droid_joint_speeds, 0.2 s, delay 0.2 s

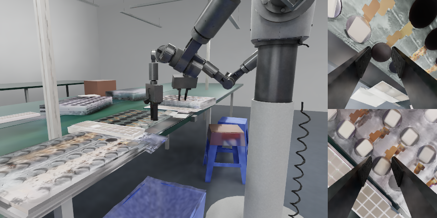R joints 139 -80 -102 -83 -3 116 51, 556 -417 66, 24 -30 -92, -77 -63 0, 38. L joints -136 -113 149 -49 -28 92 -104, 543 26 22, 0 0 -100, 71 -71 0, 39. Camera 30 966 266, 43 -88 -18, -90 -43 -1

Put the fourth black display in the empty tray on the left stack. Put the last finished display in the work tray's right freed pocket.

[0.00, 0.00, 0.00, 0.00, 0.00, 0.00, 0.00, 0.64, 0.00, 0.00, 0.00, 0.00, 0.00, 0.00, 0.00, 0.64]
